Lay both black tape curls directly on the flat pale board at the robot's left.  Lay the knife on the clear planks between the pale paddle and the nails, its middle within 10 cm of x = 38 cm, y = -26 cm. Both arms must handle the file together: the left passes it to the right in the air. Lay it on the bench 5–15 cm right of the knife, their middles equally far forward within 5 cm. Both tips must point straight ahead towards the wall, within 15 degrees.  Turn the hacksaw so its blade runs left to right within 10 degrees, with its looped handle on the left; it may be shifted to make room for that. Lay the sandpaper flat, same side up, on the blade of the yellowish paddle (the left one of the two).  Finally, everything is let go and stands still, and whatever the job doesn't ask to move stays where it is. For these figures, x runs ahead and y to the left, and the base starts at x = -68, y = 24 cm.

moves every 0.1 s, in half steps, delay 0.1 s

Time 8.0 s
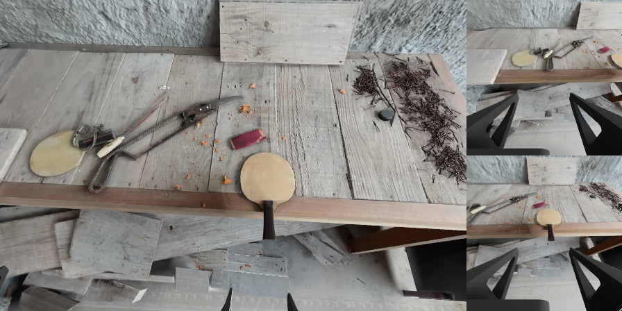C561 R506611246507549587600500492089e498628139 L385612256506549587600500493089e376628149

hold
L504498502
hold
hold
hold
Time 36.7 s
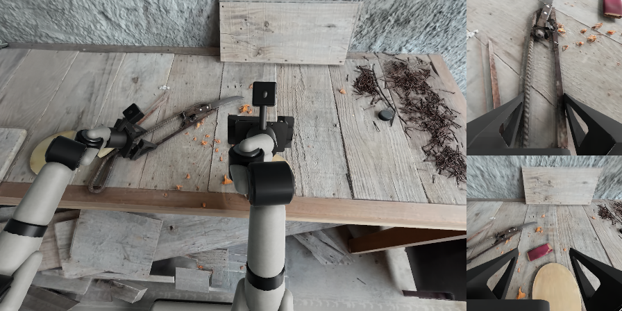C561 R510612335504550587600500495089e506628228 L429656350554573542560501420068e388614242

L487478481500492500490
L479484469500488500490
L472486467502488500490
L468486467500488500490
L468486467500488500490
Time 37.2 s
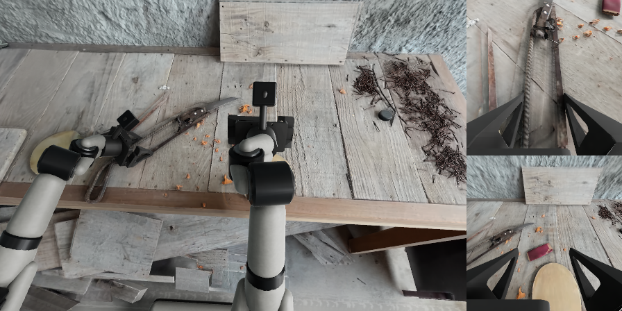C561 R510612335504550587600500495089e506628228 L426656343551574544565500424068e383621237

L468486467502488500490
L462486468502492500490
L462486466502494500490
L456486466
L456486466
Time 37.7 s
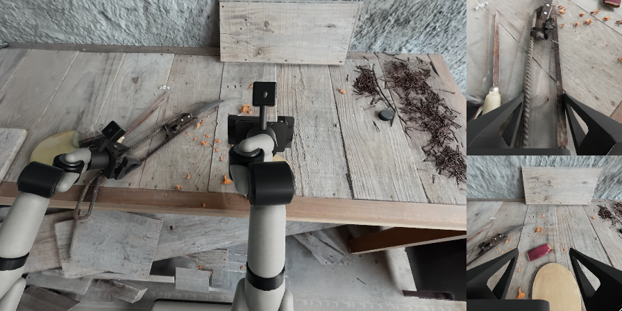C561 R510612335504550587600500495089e506628228 L418656334548574547571499429068e375627229

L454486466
L454486464
L456486464500506500490
L458486464500512500490
L460486466502518500490
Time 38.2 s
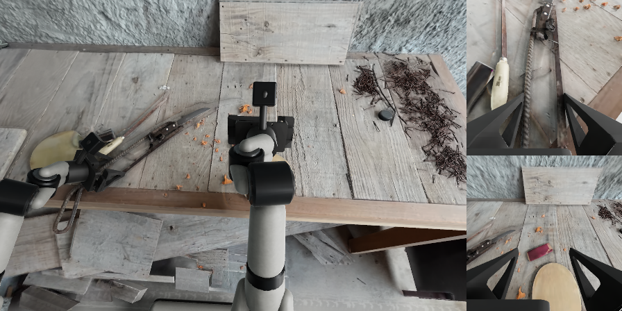C561 R510612335504550587600500495089e506628228 L407656325548574546570499429067e366630221

L465486470502522500490
L473486475502524500490
L481486481500524502490
L487486487500524500490
L488484491502524500490
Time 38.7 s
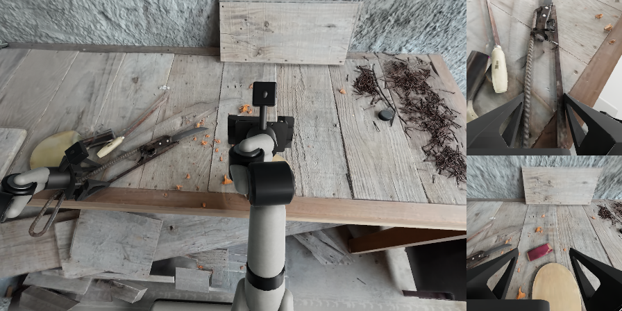C561 R510612335504550587600500495089e506628228 L400656318556574537555499417067e357627215

L488486491502524500490
L488486491500524500490
L488484491500524500490
L490484490502524500490
L492484490502524500490
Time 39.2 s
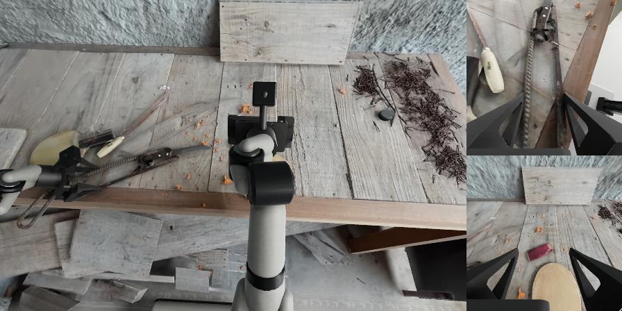C561 R510612335504550587600500495089e506628228 L397656316562574525537500407067e353622215

L492486490500524500490
L494490496500514500490
L498496502
L502500502
L500500500502502500517
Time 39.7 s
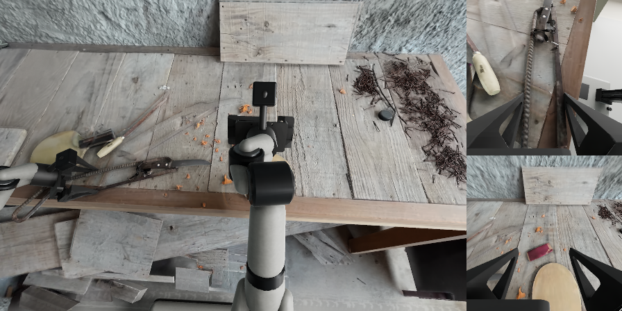C561 R510612335504550587600500495089e506628228 L396656314565574517526500403067e352620216

L498498500500502502517
L500494500500500502514e494486502
L500496500
L502496500
L500494500
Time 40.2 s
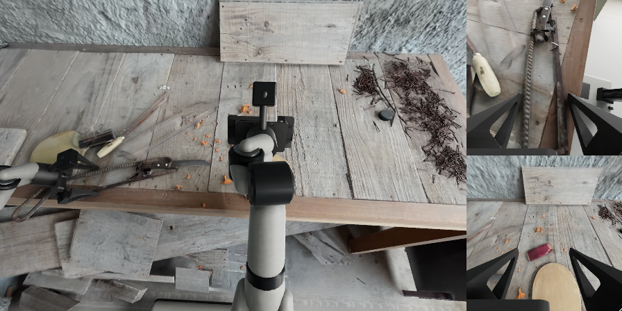C561 R510612335504550587600500495089e506628228 L396656315565574517525501403083e352620216

L500494500
L500496500
L500496500
hold
hold
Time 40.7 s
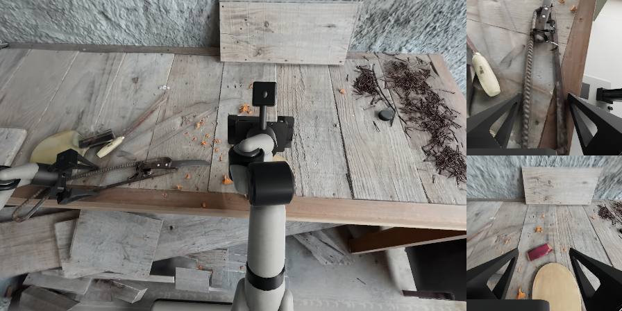C561 R510612335504550587600500495089e506628228 L396656314565574517525500403083e352619216

L502452500
L502408500
L514402507504486498460
L523424513508470498460
L534472506506464496460
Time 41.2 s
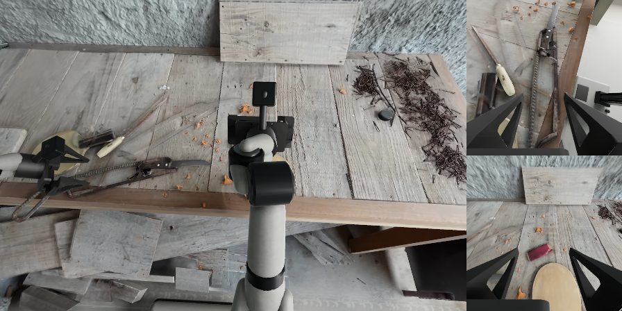C561 R510612335504550587600500495089e506628228 L397642316564573523532502405059e351616217

L536500502504466494477
L536502506504464494493
L540496508504464494500
L540492508506464492500
L539494510508464492500
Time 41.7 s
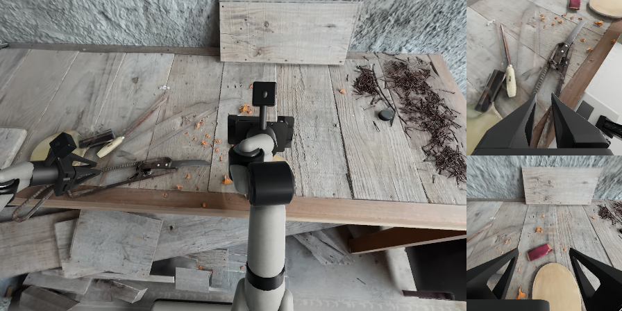C561 R510612335504550587600500495089e506628228 L405641317555571545561503421025e356624216

L535498510506464494500
L534496508506464494500
L538494508506464494500
L540494508506462494500
L540494508506462494500
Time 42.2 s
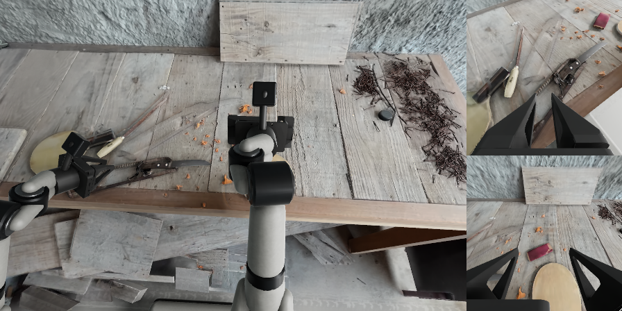C561 R510612335504550587600500495089e506628228 L412641320539566564584504445025e372637218

L538492508506464492500e600538503
L524494505504478494500e558518501
L522496503504482494500
L518500505502478496500
L524500503502476494500
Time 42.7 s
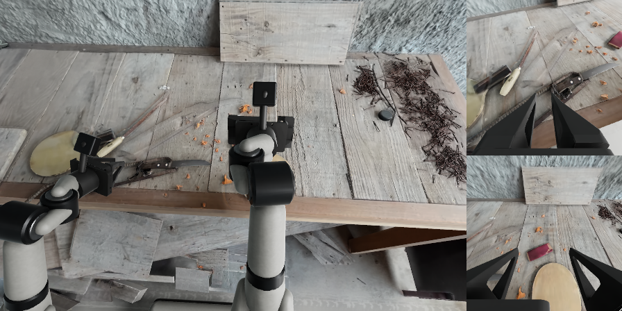C561 R510612335504550587600500495089e506628228 L418640322523562575595504468025e390645219

L514498501500486496500
L510500502500488496500
L506502504502484498500
L514502503502482496500
L514500503502482496500
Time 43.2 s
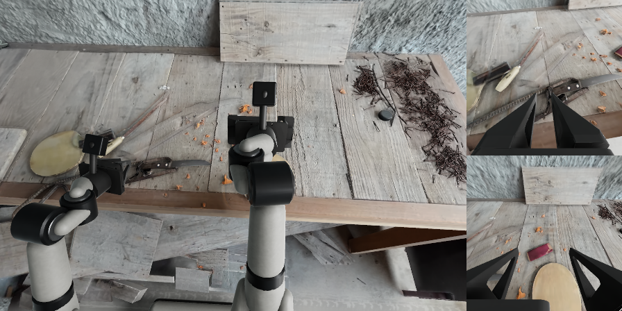C561 R510612335504550587600500495089e506628228 L422640322514561578598502481025e402647218

L510498504502486496500
L506498504500492498500
hold
hold
hold
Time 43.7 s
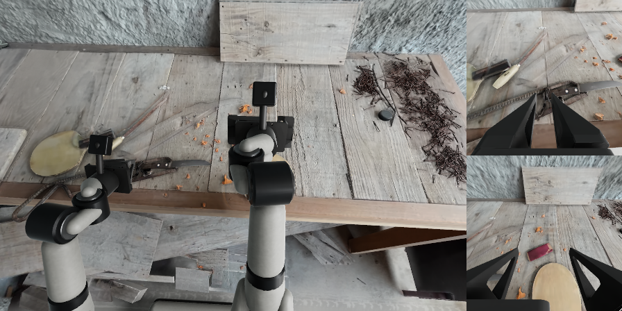C561 R510612335504550587600500495089e506628228 L424641322509560579599500489025e410647218

hold
hold
hold
hold
L507524514500502500500
L513548529500504500500
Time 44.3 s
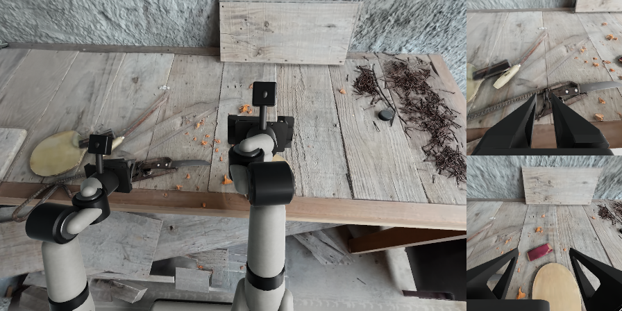C561 R510612335504550587600500495089e506628228 L424641323509560580599500489025e410647218

L511542520
L504532506
L500530502
L500532500
L500530496
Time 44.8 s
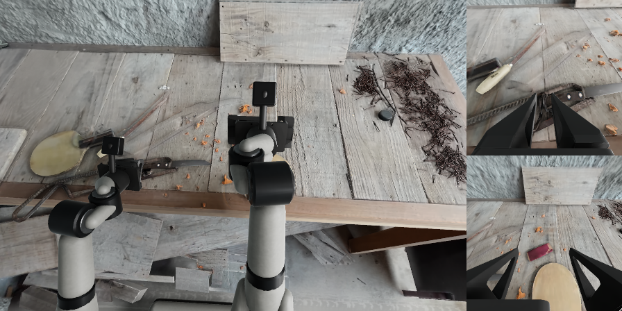C561 R510612335504550587600500495089e506628228 L426649327510559580599500488025e410648216

L500512498e510504490
L500504500e510502494
L502504498500502498474
L502504498500502498474
L502504496500502498487
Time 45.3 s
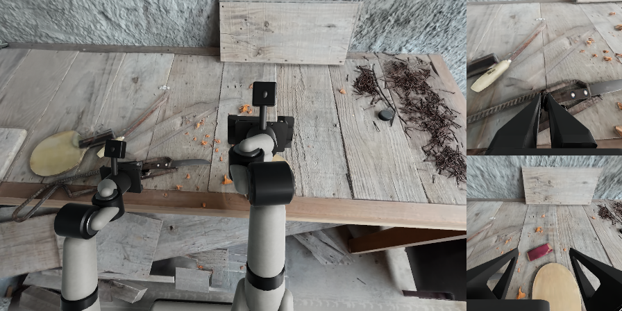C561 R510612335504550587600500495089e506628228 L425652327509559580599501488010e411649215

L504506496498502498493
L502506496498500498493
L502504498498500500493
L502480496
L500456498
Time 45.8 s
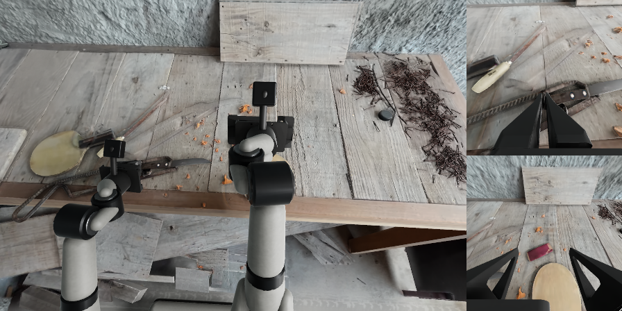C561 R510612335504550587600500495089e506628228 L425651327510559580599500488007e411649215

L500434500
L500418506
L502434508506500498494
L502462508
L498484504
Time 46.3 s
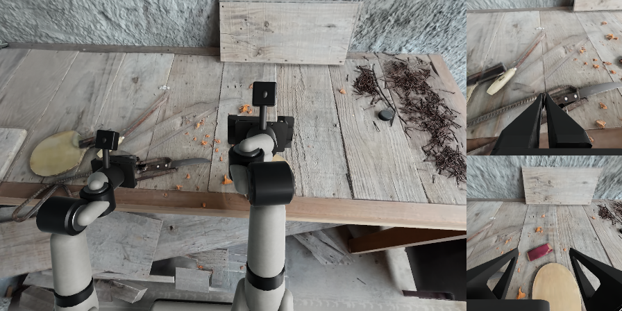C561 R510612335504550587600500495089e506628228 L426642326510560579599500487007e411646220

L498488502
L500486502
L498488502
L498488502
L500490502
L502492502
L500494502
L500496500
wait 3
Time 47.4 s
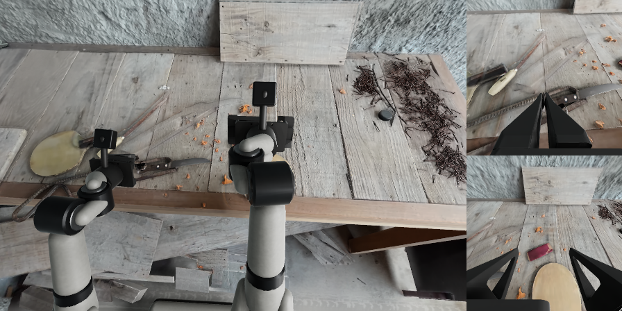C561 R510612335504550587600500495089e506628228 L425641326510560579599500488006e411646220

hold
L470496503
L440494507
L418492508
L454498502
L456496504
L444496505
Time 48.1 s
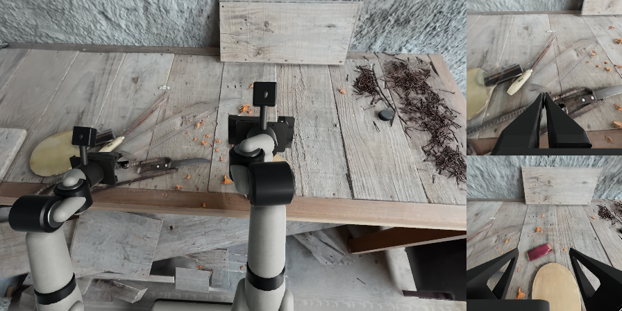C561 R510612335504550587600500495089e506628228 L414640328511560580599499488006e404646221

L416492508
L450496504
L454496502
L444496503
L416494504
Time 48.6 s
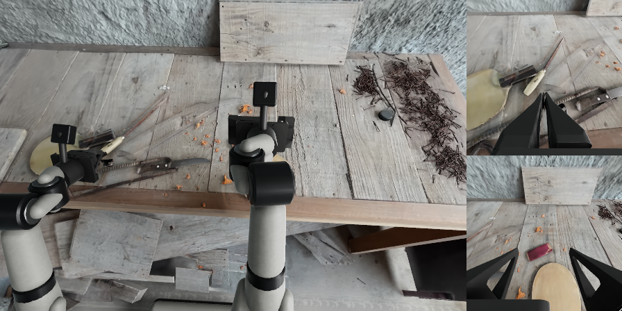C561 R510612335504550587600500495089e506628228 L401639329511560579599498487006e395645221

L452496502
L454498500500498502494
L442498499500496502494
L418498498500494502494
L452500498e462490494
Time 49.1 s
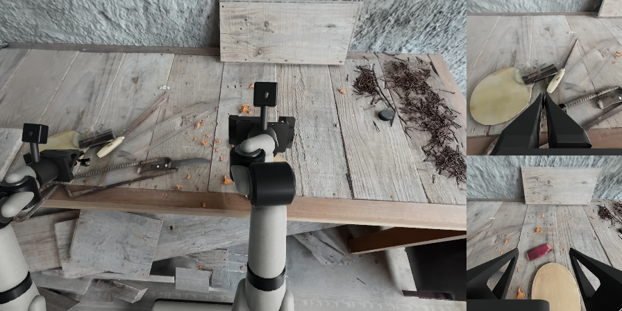C561 R511612335504550587600500495089e506628228 L386638329509560580599499490006e387643221

L454498496498498502494e464490494
L436498495498494504494
L414496492500490502494
L448500495500494502494
L452502492500496502494
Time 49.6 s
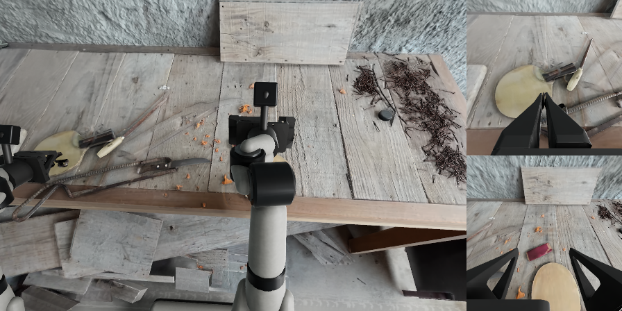C561 R511612335504550587600500495089e506628228 L371637327505559580600499494006e379642219

L441502489498494502494
L419504484498490502494
L451504490498494500494
L455506488498494500494
L443504485498492500494
